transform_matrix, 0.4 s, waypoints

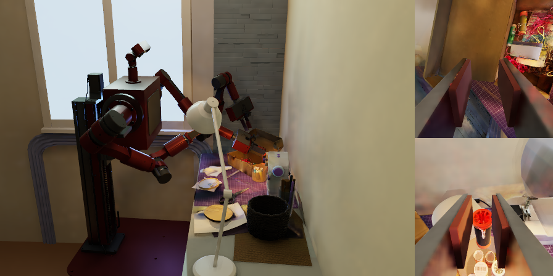R 604 42 153, 91 -3 -42, -5 -100 -3, 15. L 529 267 197, 41 -7 -91, -57 -80 -20, 23. Camera 526 -1711 852, -10 93 -34, 99 11 0
right matrix: 0.415 -0.049 0.908 0.604 -0.046 -0.998 -0.033 0.042 0.909 -0.028 -0.417 0.153; gripper: 0.015
left matrix: 0.711 -0.569 0.413 0.529 -0.599 -0.798 -0.069 0.267 0.369 -0.199 -0.908 0.197; gripper: 0.023

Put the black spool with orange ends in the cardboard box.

right matrix: 0.453 0.064 0.889 0.592 -0.054 -0.994 0.099 0.061 0.890 -0.093 -0.447 0.153; gripper: 0.012
left matrix: 0.708 -0.572 0.415 0.531 -0.601 -0.796 -0.072 0.264 0.371 -0.198 -0.907 0.197; gripper: 0.021
